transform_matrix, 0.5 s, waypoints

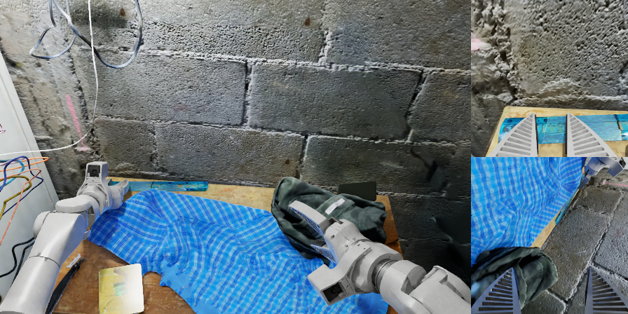R 550 -135 219, 76 42 -49, 24 52 82, 98. L 815 383 20, 84 5 -54, 6 -100 0, 39. Camera -12 -16 917, 73 5 -68, 8 -100 2
right matrix: -0.599 0.245 0.762 0.550 0.746 0.515 0.421 -0.135 -0.290 0.821 -0.491 0.219; gripper: 0.098
left matrix: 0.544 0.058 0.837 0.815 0.033 -0.998 0.048 0.383 0.839 0.001 -0.545 0.020; gripper: 0.039

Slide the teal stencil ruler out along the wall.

right matrix: -0.600 0.245 0.762 0.549 0.746 0.514 0.422 -0.135 -0.288 0.822 -0.491 0.218; gripper: 0.100
left matrix: 0.547 0.037 0.836 0.818 0.020 -0.999 0.031 0.372 0.837 0.000 -0.547 0.017; gripper: 0.040
